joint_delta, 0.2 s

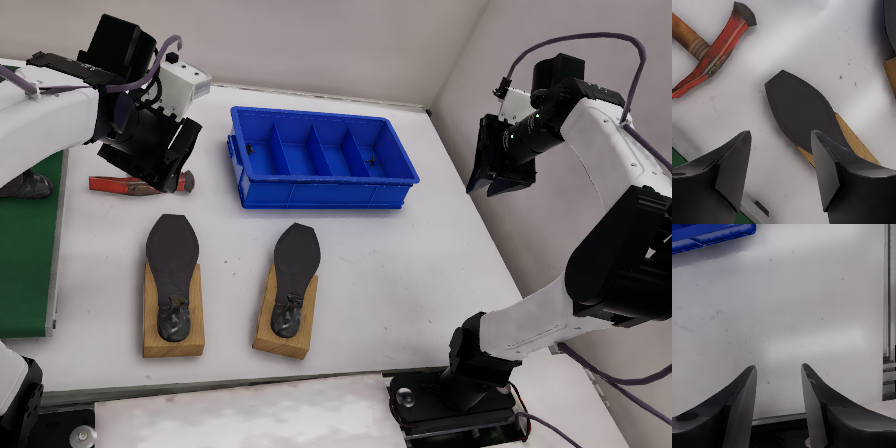R joints -18 72 70 -56 -4 -8, 270 -380 205, 48 -8 -88, -16 -99 0, 36. L joints -24 77 59 -29 15 12, 301 128 168, 48 -51 -72, -68 -73 6, 48. Camera -267 192 715, 61 -39 -69, -25 -92 30

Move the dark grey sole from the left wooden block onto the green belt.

R500500500500500500501 L483460462445609608501
